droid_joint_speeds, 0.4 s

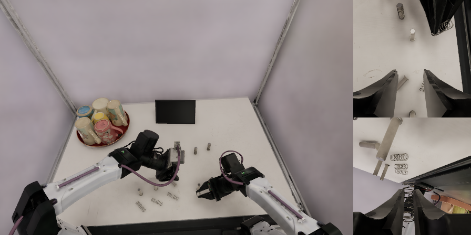R joints 19 60 33 -44 -27 92, 159 -136 87, 13 53 -84, -91 -27 -32, 14. L joints -46 89 66 -19 39 29, 215 -44 161, -7 -82 -56, -100 8 2, 36. Camera -105 -46 859, 66 -1 -75, -5 -100 -3

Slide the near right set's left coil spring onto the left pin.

[-0.23, 0.34, 0.17, -0.08, -0.12, 0.34, 1.00, -0.12, 0.11, 0.16, 0.01, -0.09, -0.11, 0.58]
